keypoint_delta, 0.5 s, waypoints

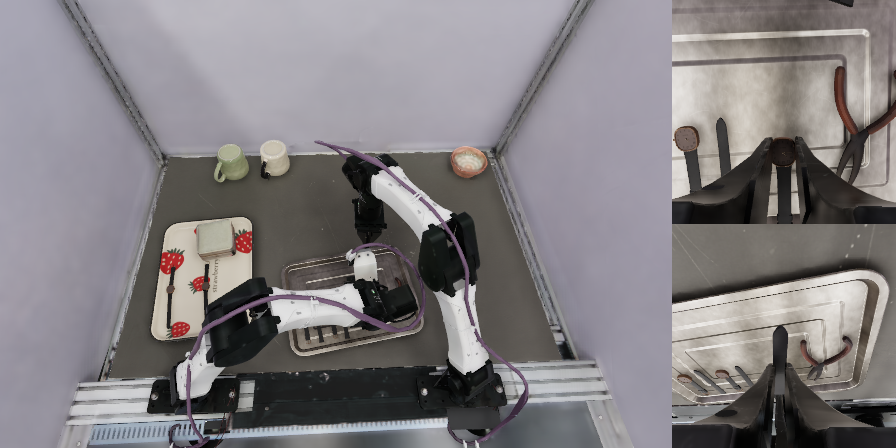R 95 824 465, 2 100 0, 100 -2 -3, 9. L 80 868 323, -6 73 68, 98 -7 16, 19. Camera 918, 1 85 53, 100 -1 0

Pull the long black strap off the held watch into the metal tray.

R501492499506499497488500499 L494517504464497501501492506
